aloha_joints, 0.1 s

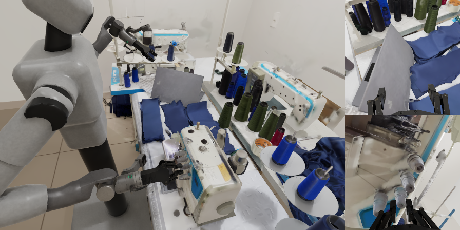R joints -54 27 -4 -120 -90 28 -23, 320 -274 193, 100 0 3, -3 41 91, 17. L joints 24 43 -56 -118 -15 60 -71, 361 425 310, 74 -33 -59, -39 -92 4, 72. Camera 194 -655 786, 19 74 -65, 97 -25 0
[0.415, 0.744, -0.980, -2.062, -0.259, 1.040, -1.234, 1.00, -0.948, 0.470, -0.067, -2.097, -1.568, 0.488, -0.395, 0.24]

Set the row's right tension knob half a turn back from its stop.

[0.415, 0.744, -0.980, -2.062, -0.259, 1.040, -1.234, 1.00, -0.938, 0.494, -0.090, -2.087, -1.765, 0.574, -0.300, 0.06]
